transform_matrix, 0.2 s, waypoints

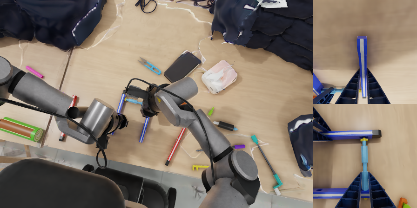R 373 -20 18, 0 42 -91, 100 0 0, 13. L 295 73 17, 20 -1 -98, 0 100 -1, 12. Camera 189 -120 911, 21 6 -98, 26 -97 0
right matrix: 0.002 1.000 -0.001 0.373 0.908 -0.002 0.418 -0.020 0.418 -0.002 -0.908 0.018; gripper: 0.013
left matrix: -0.979 0.001 0.204 0.295 -0.001 1.000 -0.014 0.073 -0.204 -0.014 -0.979 0.017; gripper: 0.012

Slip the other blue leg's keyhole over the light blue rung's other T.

right matrix: 0.002 1.000 0.000 0.373 0.908 -0.002 0.419 -0.020 0.419 -0.001 -0.908 0.018; gripper: 0.000
left matrix: -0.979 0.000 0.205 0.295 -0.002 1.000 -0.013 0.069 -0.205 -0.013 -0.979 0.017; gripper: 0.000
